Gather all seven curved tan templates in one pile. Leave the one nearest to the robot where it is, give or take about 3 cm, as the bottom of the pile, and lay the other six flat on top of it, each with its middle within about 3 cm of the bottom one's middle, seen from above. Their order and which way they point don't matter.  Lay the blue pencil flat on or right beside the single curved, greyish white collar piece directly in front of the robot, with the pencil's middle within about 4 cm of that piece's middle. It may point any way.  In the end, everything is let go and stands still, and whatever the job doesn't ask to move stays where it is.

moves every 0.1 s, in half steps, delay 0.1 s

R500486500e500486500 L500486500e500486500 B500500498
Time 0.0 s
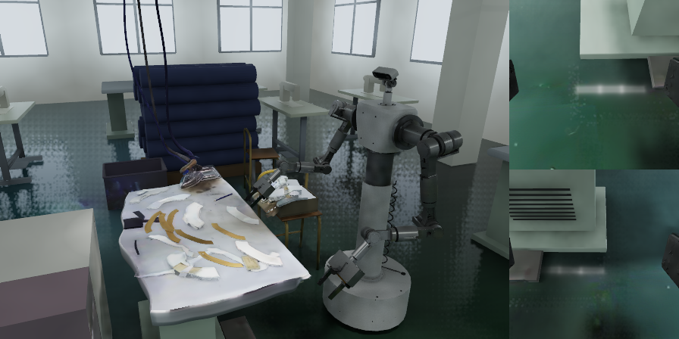C520 R491759796430567475467502594094e618717846 L578777603433571478468499595094e708719640 E500534

R494466498e496472499 L496466499e499472504
R494458498e496464499 L496458499e499464504
R498460499e498464499 L498460499e499464502
R498460499e498464499 L498460499e500464500
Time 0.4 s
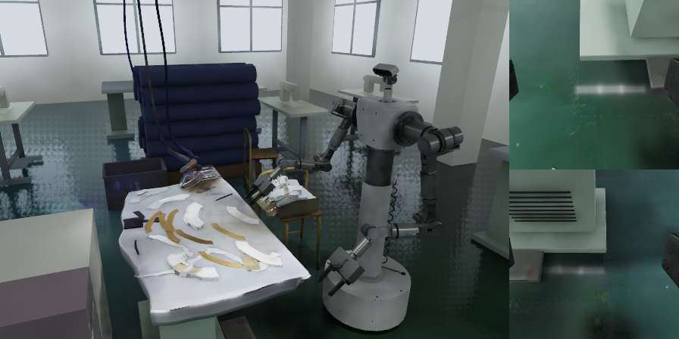C520 R491754796430567475467502594094e619712846 L578772604433571478468500595094e708715640 E500534

R496460499e498462499 L498462499e499464502
R496460499e498462499 L498462499e499464502
R496460499e499464497 L498460499e499464502
R496460499e499464497 L498462499e500464500
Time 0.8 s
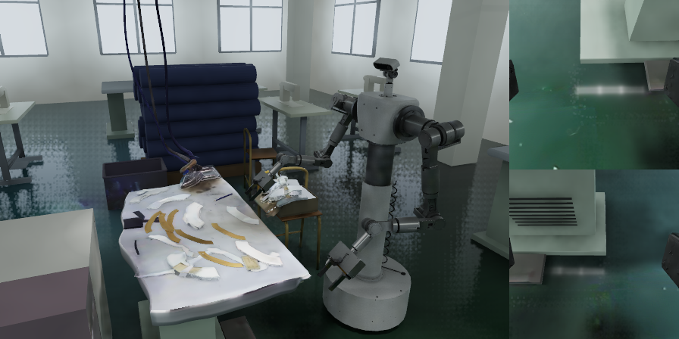C520 R491747796430567475467502594094e619705846 L578764603433571478468500595094e708708640 E500534

R496462499e498464499 L498462499e500464500
R496460501e498462499 L498462499e500464500
R496460499e498462499 L498462499e499464502
R499460497e498464499 L500462500e499464502
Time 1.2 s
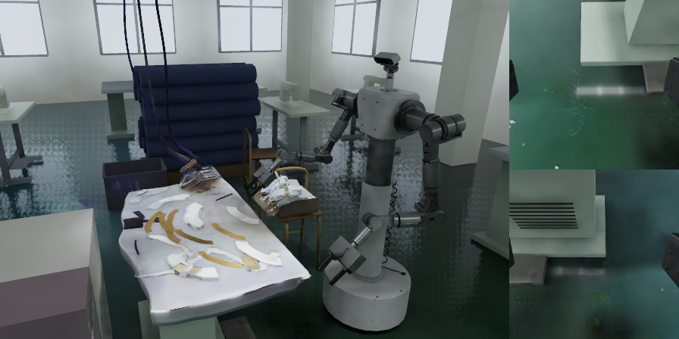C520 R491741796430567475467502594094e619699846 L578758603433571478468499595094e708702640 E500534

R498460499e498464499 L500462500e500464500
R496460499e498464499 L498462499e500464500
R496460499e496462499 L498462499e497464501
R496460499e498462499 L498462499e499464502
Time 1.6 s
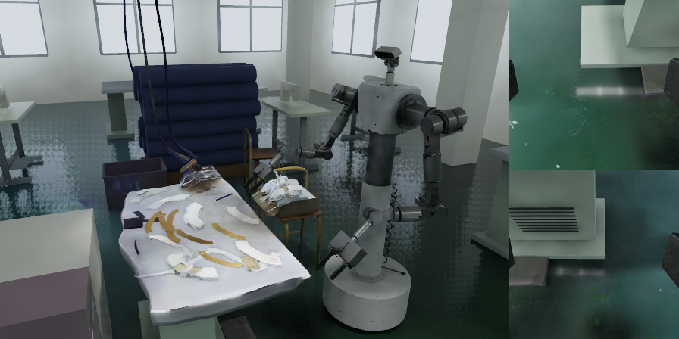C520 R491733796430567475467502594094e619691846 L578751603433571478468499595094e708694640 E500534

R496460499e498464499 L498462499e500464500
R496460499e498464499 L498462499e500464500
R498462499e500464500 L498462499e499464502
R498462499e500464500 L500462500e499464502
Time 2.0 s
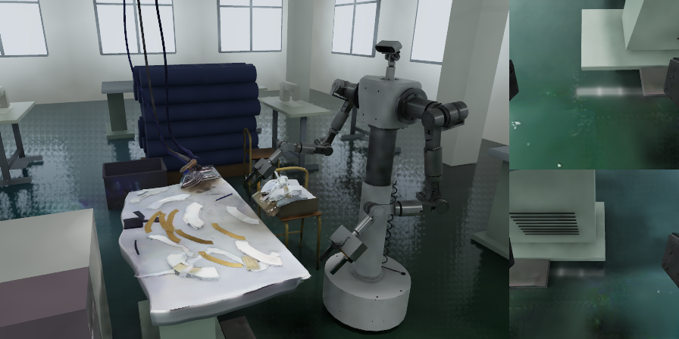C520 R491726796430567475467502594094e618684846 L578744603433571478468499595094e708687640 E500534

R498462499e500464500 L500462500e500464500
R498462499e500464500 L498462499e500464500
R499462502e500464500 L499460497e497464501
R500464500e500464500 L498460499e499464502
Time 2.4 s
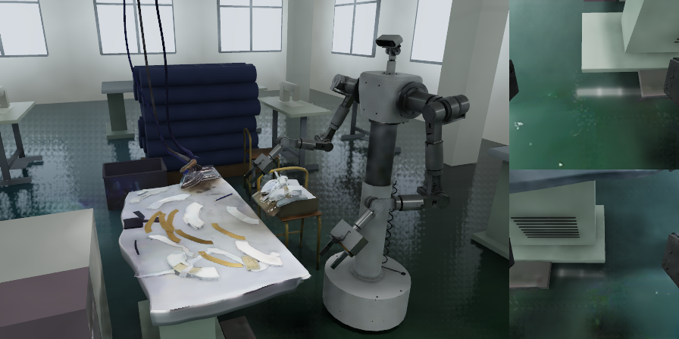C520 R490719796430567475467502594094e618677846 L578737603433571478468499595094e708680640 E500534

R500464500e500462500 L498462499e500462500
R500462500e500462500 L498462499e500462500
R500462500e500464500 L498462499e499464502
R500464500e500464500 L498462499e499464502
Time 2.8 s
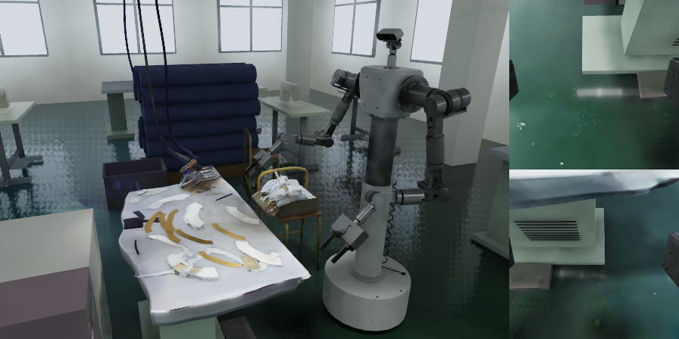C520 R490711796430567475467502594094e618670846 L578730603433571478468500595094e708673640 E500534

R498464499e500464500 L500462500e500464500
R500462500e500464500 L500462500e500464500
R499462502e500464500 L498462499e499464502
R499464502e500464500 L498462499e497464501
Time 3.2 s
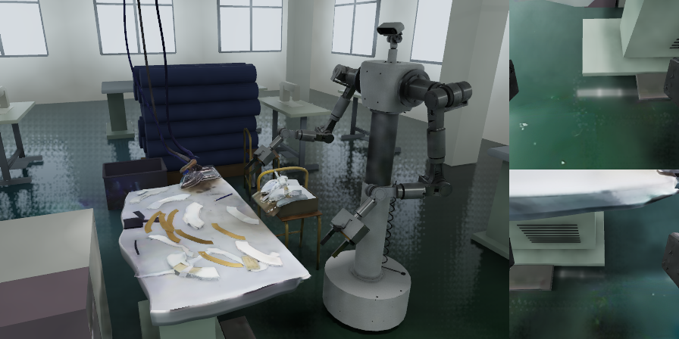C520 R490704796430567475467502594094e618663846 L578723603433571478468499595094e708666640 E500534

R500464500e500464500 L498462499e500464500
R500474500e500474500 L498472499e500474500
R500488500e500488500 L498486499e499488502
Re500494500 L498494499e499494502
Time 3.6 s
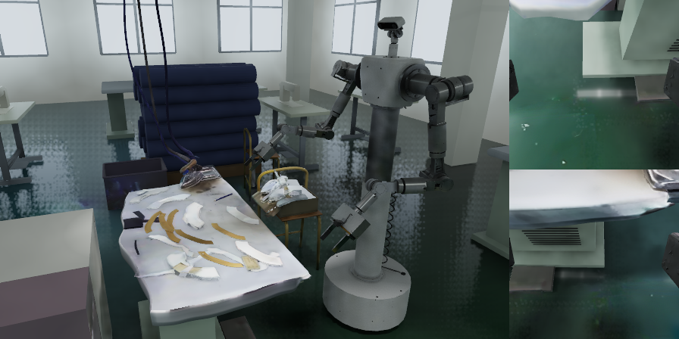C520 R490699796430567474467502594094e618658846 L578717603433571478468499595094e708660640 E500534

Re500494500 Le499494502
Re501494498 Le499494502
Re501494498 Le499494502
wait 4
R501486496504496495500
R503474492508492488500
R500454487512488483500
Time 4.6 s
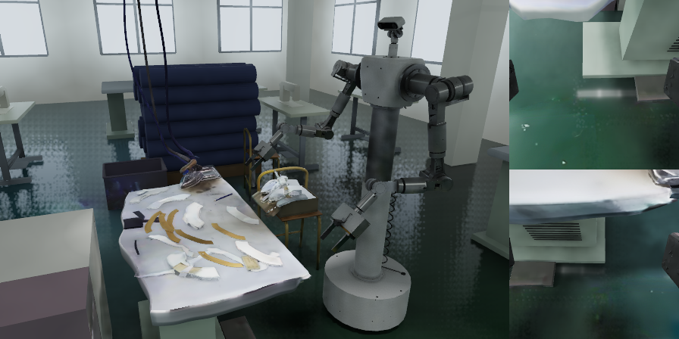C520 R491698795433570474465501594094e616657845 L577717603433571478468499595094e708660640 E500534

R503446486513486479500
R503434484517484474500
R504428482520482471500
R502420482520480471500
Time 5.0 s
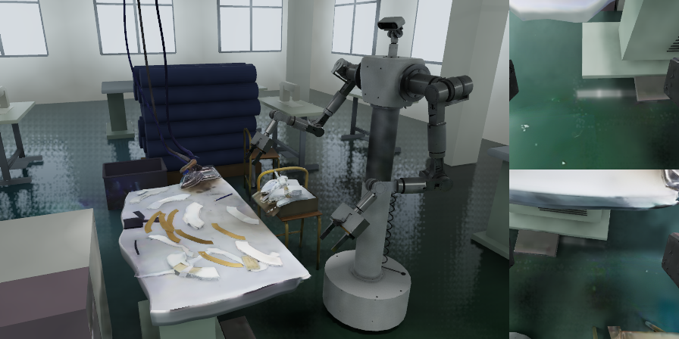C520 R493687793449583477455498589094e599651841 L577717604433571478468499595094e708660640 E500534

R503422480520480471500
R503422480520480473500
R503422480520480471500
R504422480518482470500
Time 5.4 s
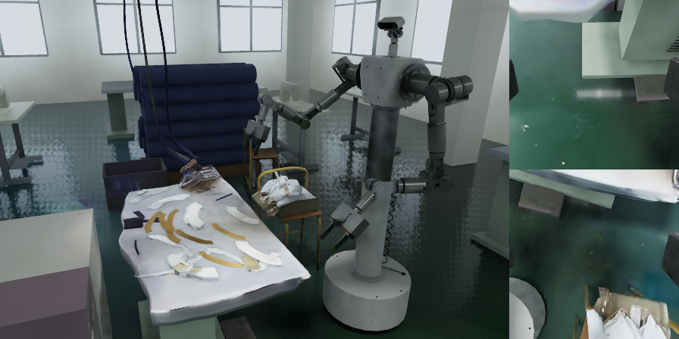C520 R494672790472595485441495581094e576636833 L577717604433570478468499595094e707660640 E500534

R504420480518482470500
R504430482517482474500
R502438482515484480500
R502458488511490485500
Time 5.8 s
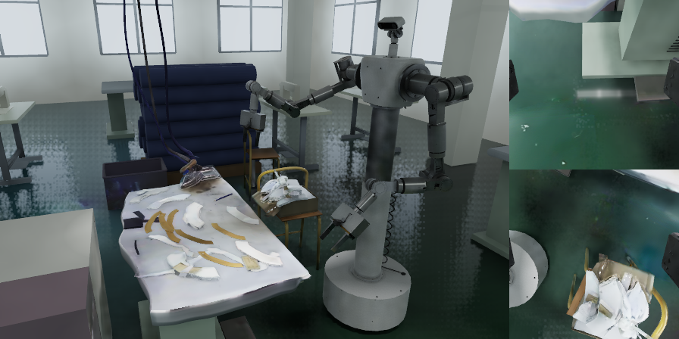C520 R495657786493600496430498572094e559616824 L577717604433570478468499595094e708660640 E500534

R501468492508494490500
R499484496504496495500
R501494498e503494486
Re504500489
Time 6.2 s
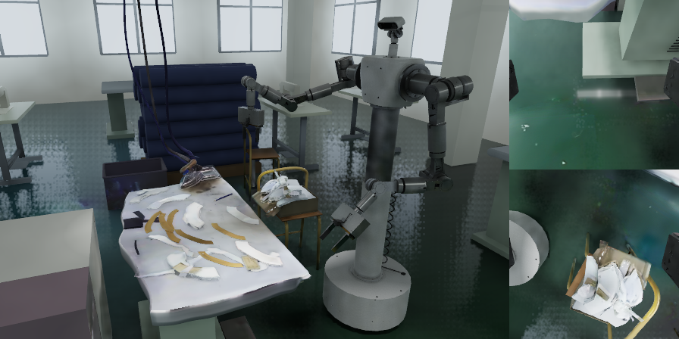C520 R495652785500600500427499568094e555607819 L577717604433570478468499595094e708660640 E500534

hold
hold
hold
hold
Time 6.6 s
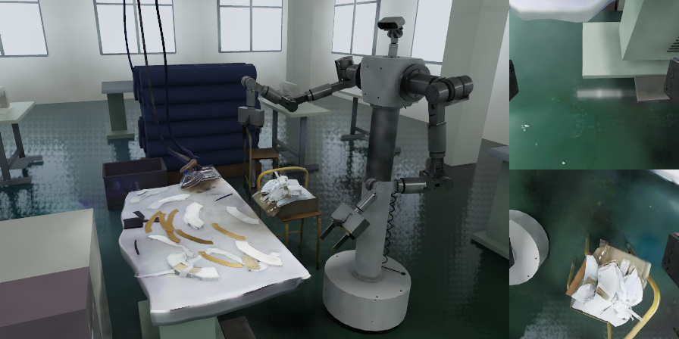C520 R495653784500600500427500568094e555608818 L577717604433570478468499595094e708660640 E500534

B505500504
B510500508
B515501512
B518501514
B519501515
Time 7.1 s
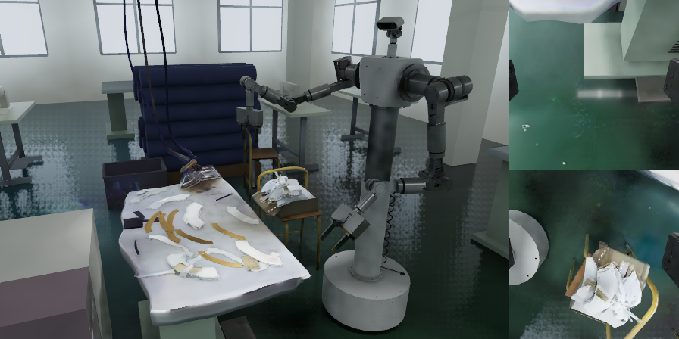C520 R493653782500600501426499568094e553608816 L577717602433570477467499594094e707660640 E500534

B519501515
B519502516
B519502516
B519502516
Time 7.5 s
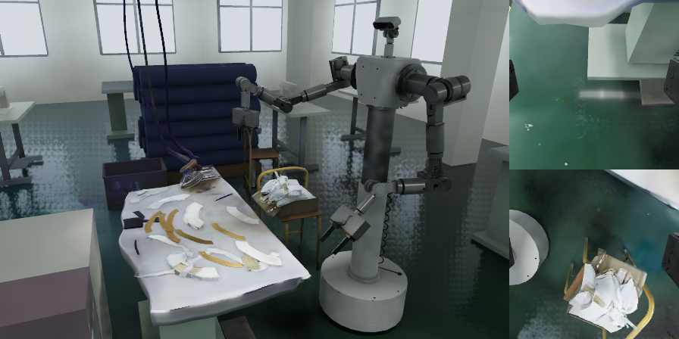C520 R487653775500600501425499566094e546608811 L576717597434570475464499593094e705660639 E500534

B519502515
B519501515
B519501515
B519501515
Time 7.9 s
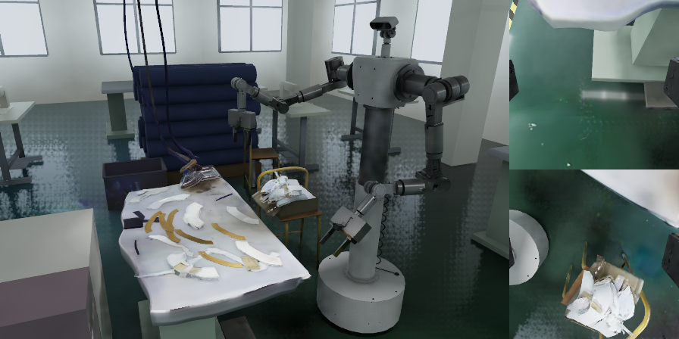C520 R482653768500600501423499563094e540608805 L576717593434570473462499592094e704660638 E500534

B519502516
B519502516
B519502516
B519502516
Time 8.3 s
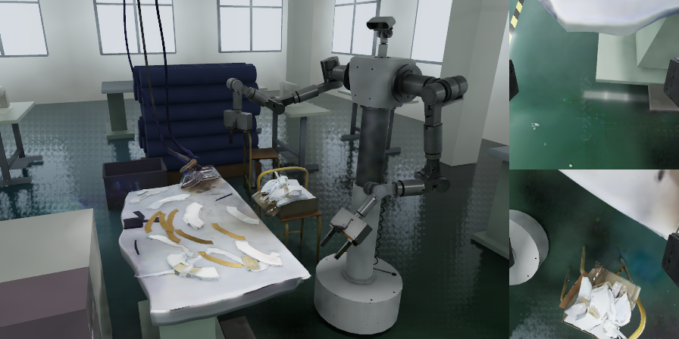C520 R477653760500600501421499561094e534608799 L576717588435570471459499591094e702660637 E500534

B519501515
B519501515
B519501515
B519502516
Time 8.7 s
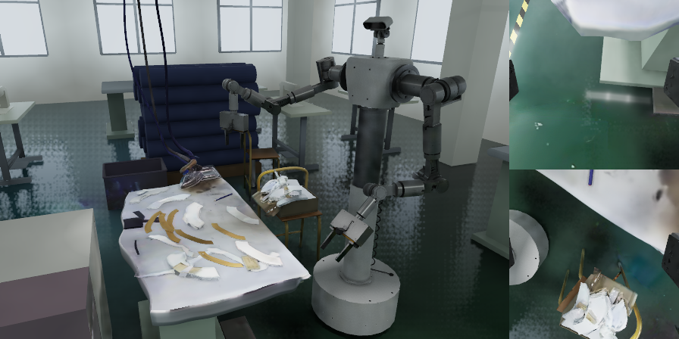C520 R472653753500600501419499559094e528608793 L576717584436570470457499590094e701660636 E500534

B519502516
B519502516
B519501516
B519501515
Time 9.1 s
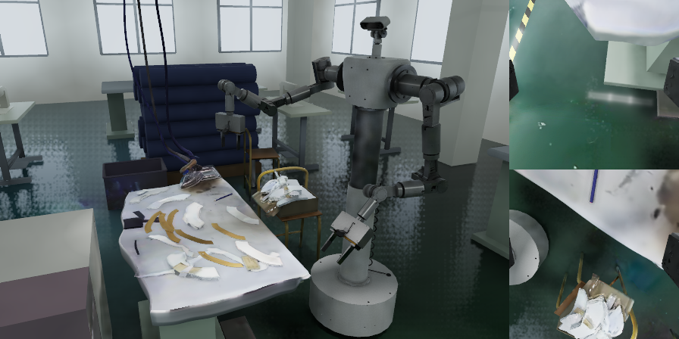C520 R468653745500600501417499556094e522608787 L576717579437570468454499589094e700660635 E500534

B519501515
B519502515
B519502516
B519502516
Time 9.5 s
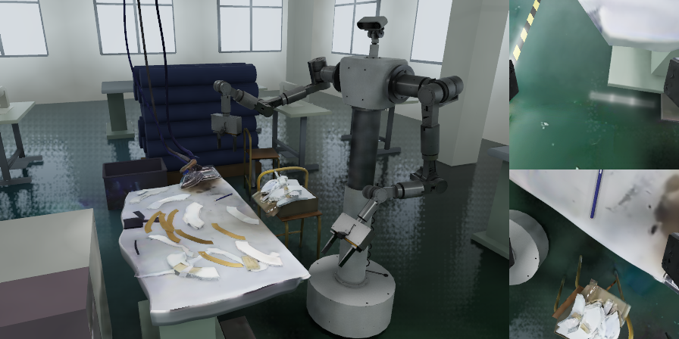C520 R463653738500600501416499554094e516608781 L577717575438570466451499587094e698660634 E500534

B519501516
B519501516
B519501515
B519502515
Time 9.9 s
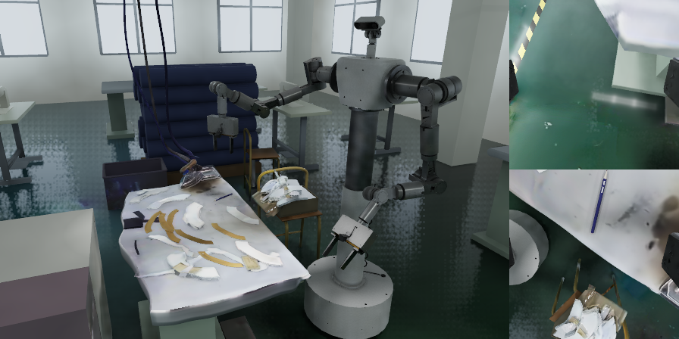C520 R459653730500600501414499552094e511608775 L577717570439570464449499586094e697660633 E500534

B519502515
B519502516
B519501516
B519501516
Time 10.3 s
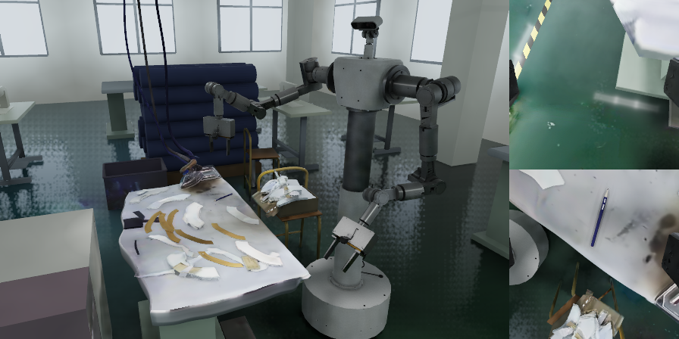C520 R455653723500600501413499549094e506608769 L578717566440570463447499585094e696660632 E500534

B519501516
B519501515
B519502515
B519502515
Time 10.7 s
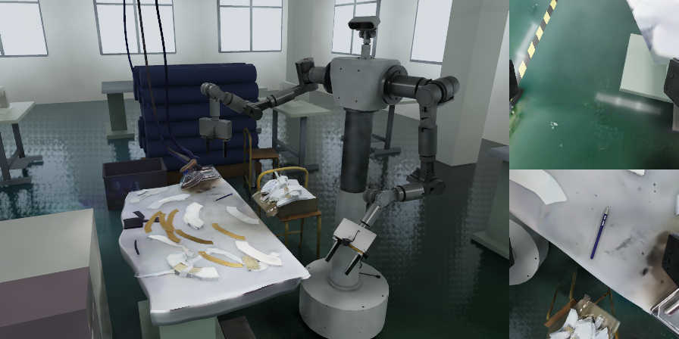C520 R451653713500600501412499547094e500608761 L578717561441570461444499583094e694660631 E500534

B519502516
B519501516
B519501516
B519501516
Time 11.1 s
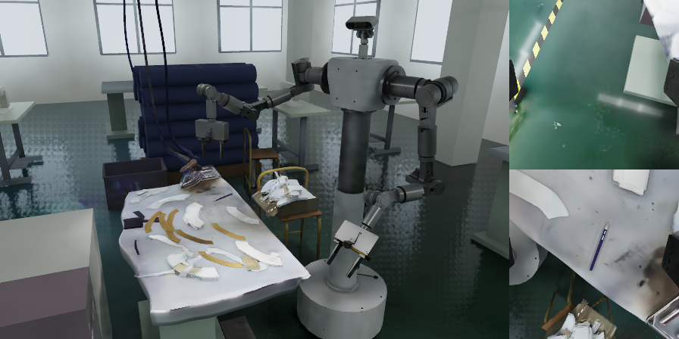C520 R448653705500600501410499544094e495608755 L579717556442570459442499581094e693660630 E500534

B519501515
B519501515
B519502515
B519502515
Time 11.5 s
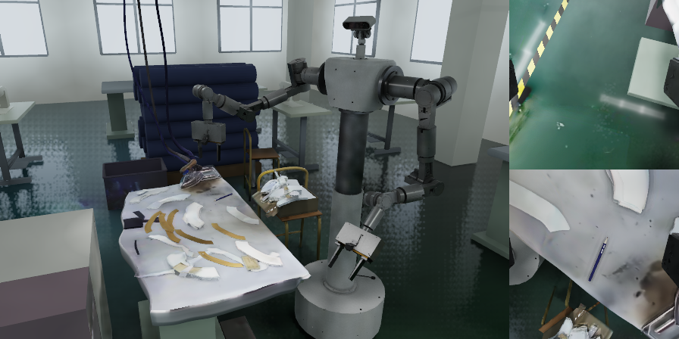C520 R444653697500600501409499541094e491608748 L580717552443570457439499580094e692660629 E500534

B519502516
B519501516
B519501516
B519501516
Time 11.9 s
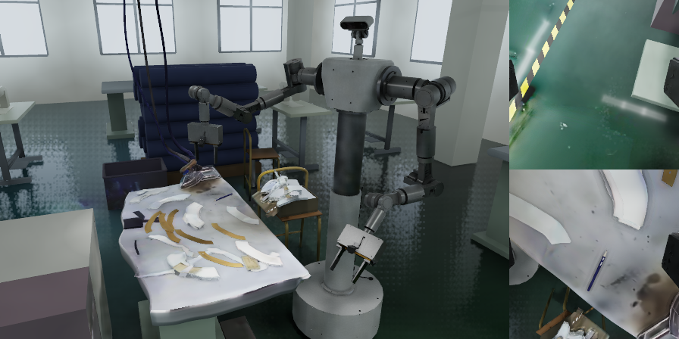C520 R441653688500600501408499539094e486608740 L581717547445570456437499578094e691660627 E500534

B519501515
B519501515
B519501515
B519501515
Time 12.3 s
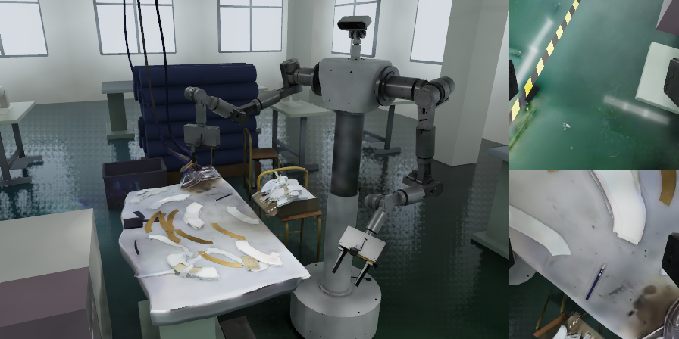C520 R439653680500600501407499536094e482608733 L583717543446570454435499576094e690660626 E500534

B519502516
B519502516
B519502516
B519501516
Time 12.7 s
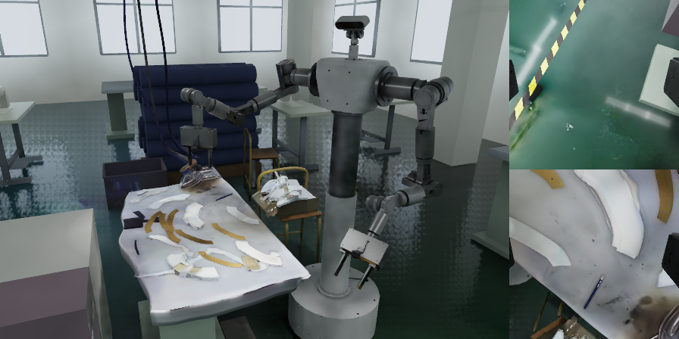C520 R436653671500600501406499533094e478608726 L584717539447570453433499574094e689660625 E500534

B519501515
B519501515
B519501515
B519501515
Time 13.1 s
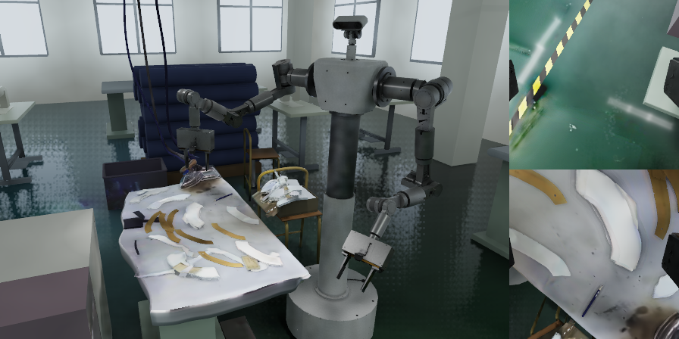C520 R434653663500600501405499531094e474608719 L585717534449570451431499572094e688660623 E500534

B519501515
B519501515
B519501516
B520501516
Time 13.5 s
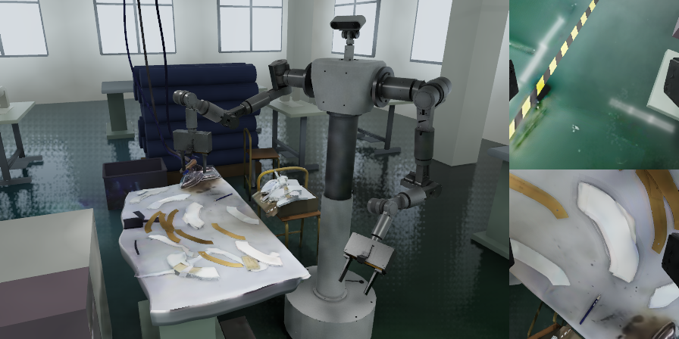C520 R432653654500600501404499528094e470608711 L587717530450570450429499570094e686660622 E500534

B520501516
B520502516
B519502516
B519502515
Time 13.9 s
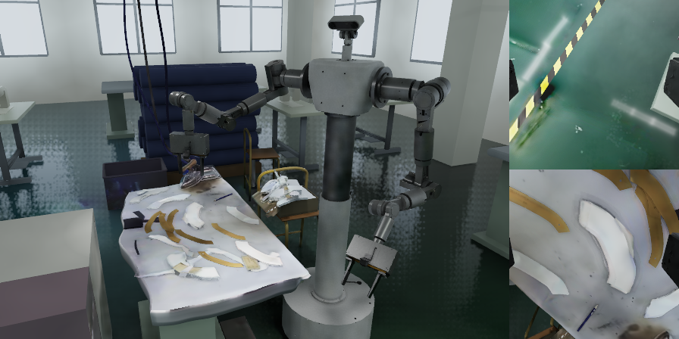C520 R430653645500600501403499525094e467608703 L589717526452570448427499568094e686660621 E500534

B519501515
B519501515
B519501515
B519501516
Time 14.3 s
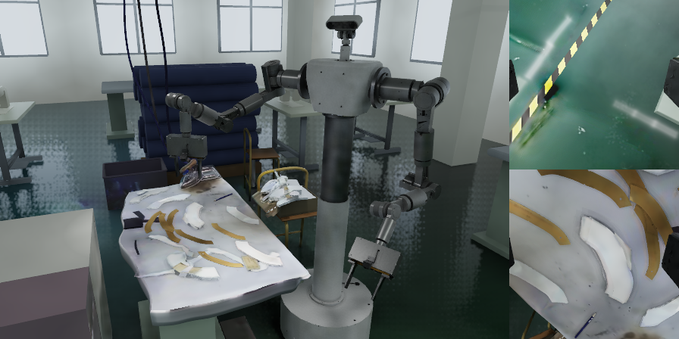C520 R429653637500600501403499522094e464608695 L591717522453570447425499566094e685660619 E500534

B519501516
B519501516
B519501515
B519501515
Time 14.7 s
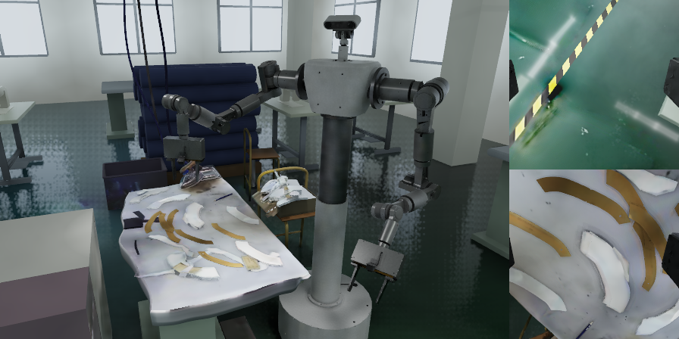C520 R427653628500600500402499519094e461608688 L593717518455570445423499564094e684660618 E500534

B519501515
B519501516
B519501516
B519501516
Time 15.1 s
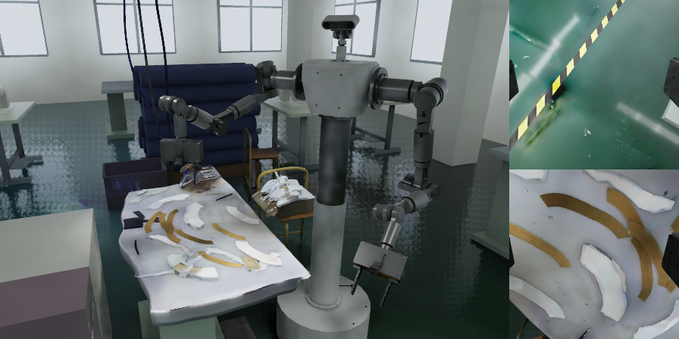C520 R426653619500600500401499517094e458608680 L595717513456570444421499561094e683660616 E500534

B519501516
B519501515
B519501515
B519501515
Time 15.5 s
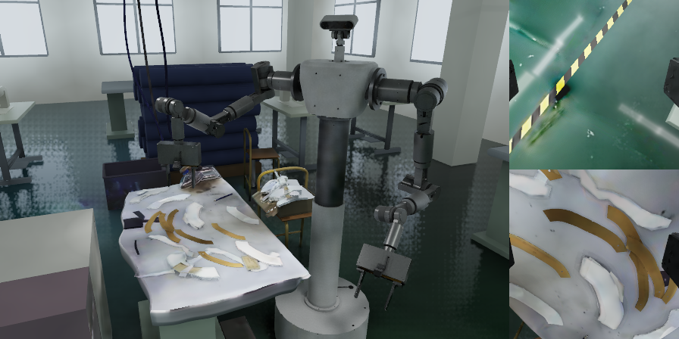C520 R426653610500600500401499514094e455608672 L597717509458570443419499559094e682660615 E500534

B519501515
B519501516
B519501516
B519501516
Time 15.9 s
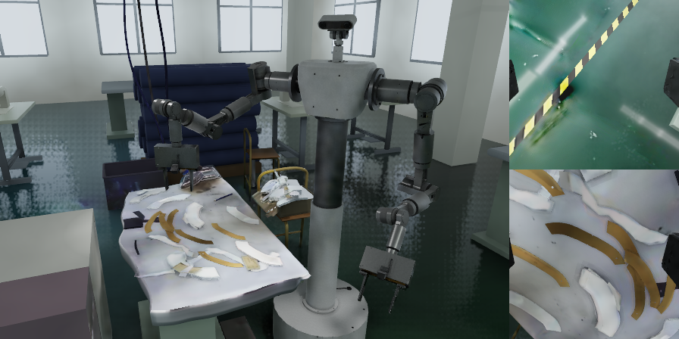C520 R425653601500600500401499511094e453608664 L599717506459570442418499557094e681660613 E500534

B519501516
B519501515
B520501515
B520501515
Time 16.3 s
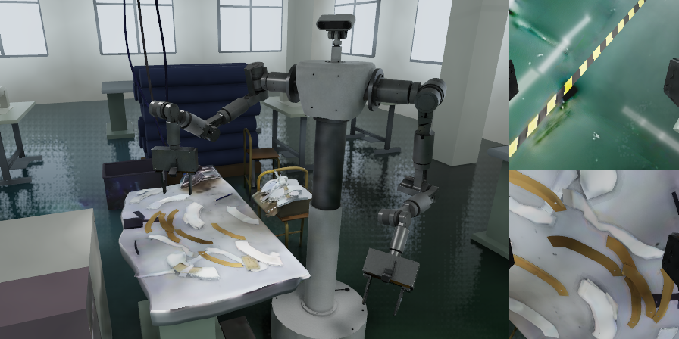C520 R425653592500600500400499508094e451608655 L602717502461570441416499554094e681660612 E500534

B520501516
B519501516
B519501516
B514501511
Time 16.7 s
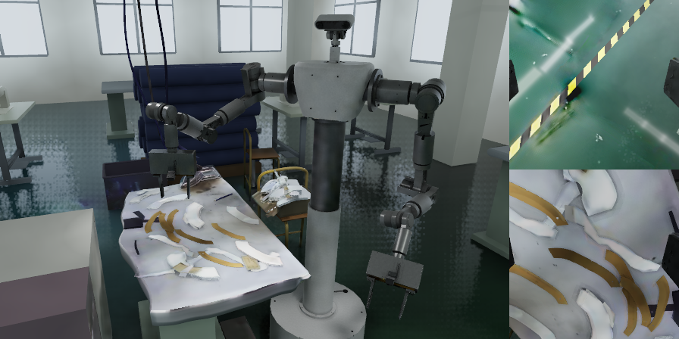C520 R425653583500600500400499505094e449608647 L604717498463570440414499552094e680660610 E500534

B509501507
hold
hold
hold
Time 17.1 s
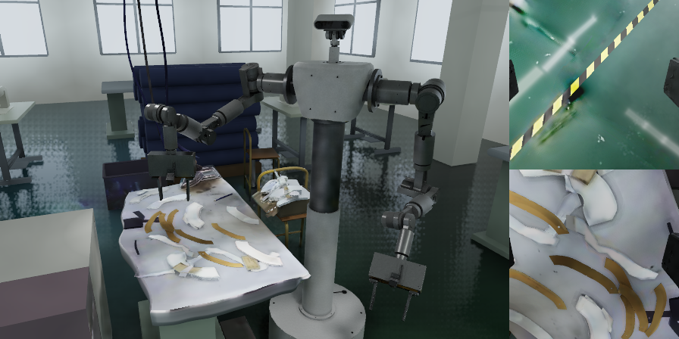C520 R425653578500600500400500504094e448608643 L606717496464570439414499551094e680660609 E499535

hold
E250582
E250582
E291540
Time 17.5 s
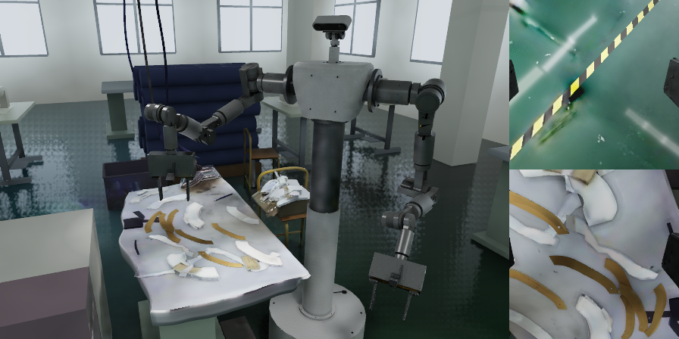C520 R425653578500600500400500504094e449608643 L606717496464570439414499550094e680660609 E487543

E362506
E433501
E483500
hold
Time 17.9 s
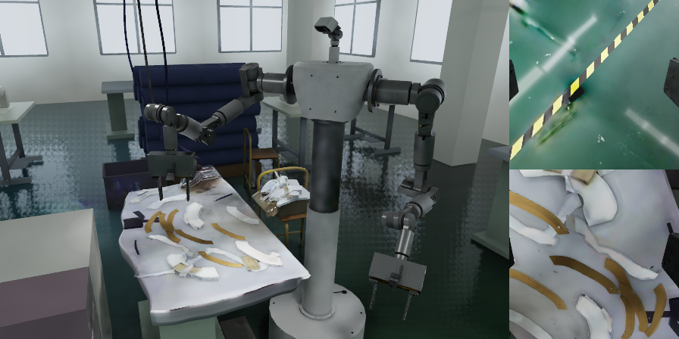C520 R425653578500600500400500504094e449608643 L606717496464570439414499550094e680660609 E450550

hold
R494508513500498500460
R487518528500498500460
R479532551500496500468
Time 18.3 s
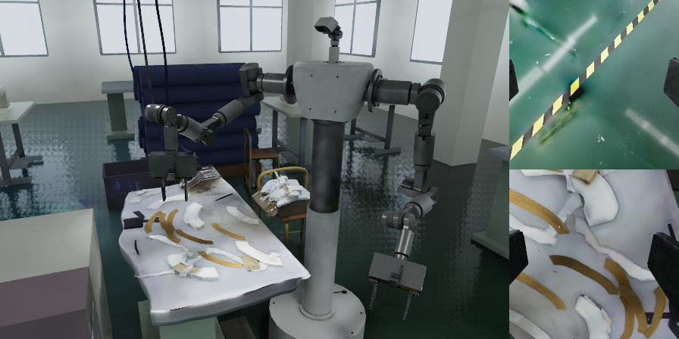C520 R425654579500600500400499502068e448610644 L606717496464570439414499550094e680660609 E450550

R472538564500492498485
R463552583500490498494
R456558596500490500500
R455564604502490500500e484564587
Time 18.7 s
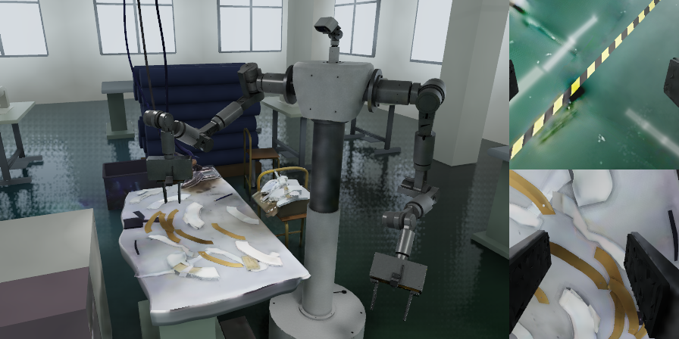C520 R419663593500600500400500495045e444620656 L607717496464570439413499550094e680660609 E450550

R455562602500490500500e488556587
R458562600500490498500
R457562602500490498500
R455562602500490500500
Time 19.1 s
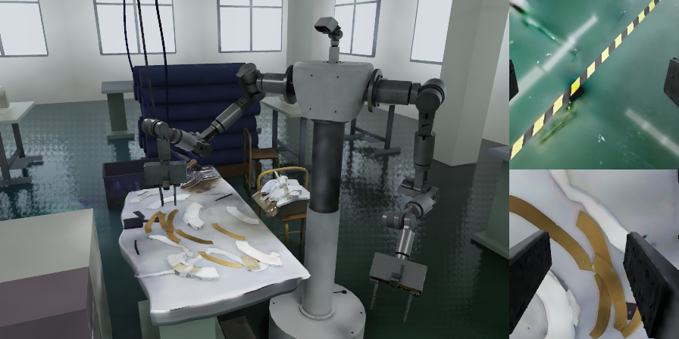C520 R410675614501600500401501487045e440631675 L607717496464570439413499550094e680660609 E450550

R455562602502490500500
R457562602502490500500
R457562602500490500500
R455560602500490500500
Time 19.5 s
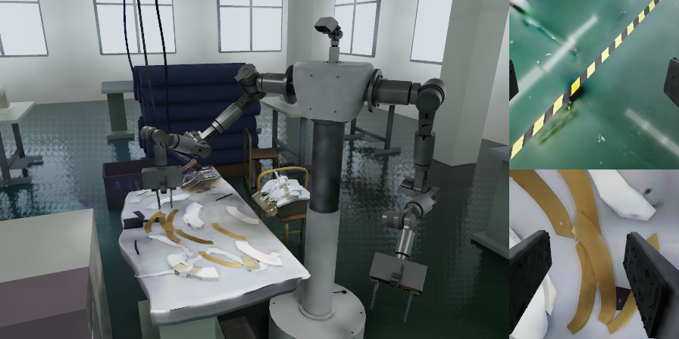C520 R401688635501600500402501478045e438638695 L607717496464570439413499550094e680660609 E450550

R455560602500490498500
R458562600500490498500
R458564598502490500500
R465564581502492500500
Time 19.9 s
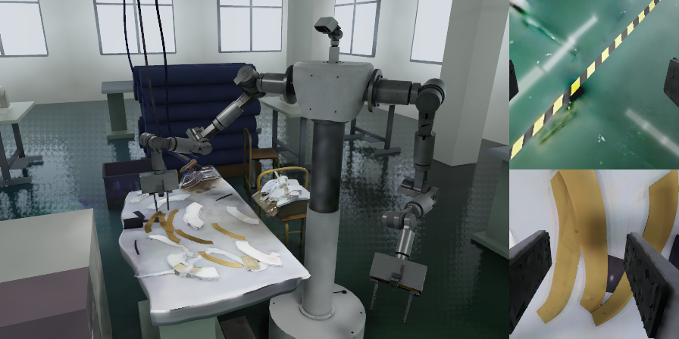C520 R392701655502600500405502470045e437640714 L607717496464570439413499550094e680660609 E450550

R474562562500494500500
R485550536
R495540517
R497520506
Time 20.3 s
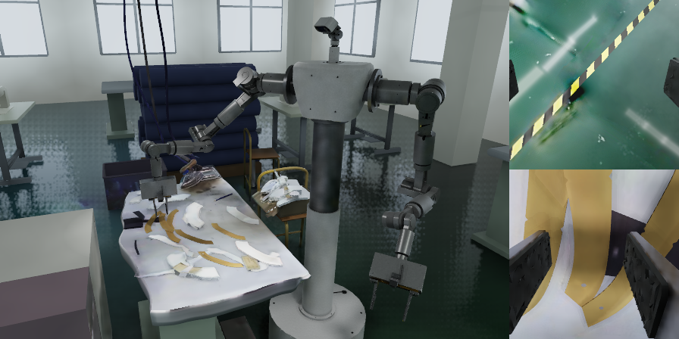C520 R387713667502600501406502467045e438640723 L606717496464570439414499550094e680660609 E450550

R500506502
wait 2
R500500498
R503504496
R503504496
